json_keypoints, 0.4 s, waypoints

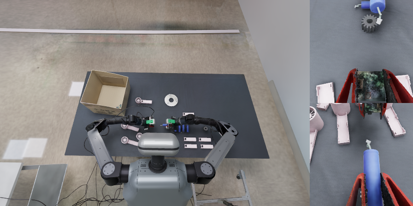R 342 -101 123, -2 71 -70, 100 1 -2, 19. L 349 27 104, 3 -70 -72, -100 -3 -1, 27. Camera 73 28 1246, 39 -2 -92, -1 -100 2
{"right": {"points": [343.7, -186.2, 206.6, 322.3, -100.8, 122.8, 360.9, -100.5, 122.2]}, "left": {"points": [345.8, 110.8, 189.5, 325.6, 26.5, 103.3, 372.1, 27.8, 103.7]}}

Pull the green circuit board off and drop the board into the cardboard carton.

{"right": {"points": [303.7, -250.4, 196.7, 331.3, -169.3, 112.1, 349.3, -177.9, 112.1]}, "left": {"points": [381.1, 189.3, 274.5, 378.9, 101.6, 192.0, 398.9, 103.3, 192.1]}}
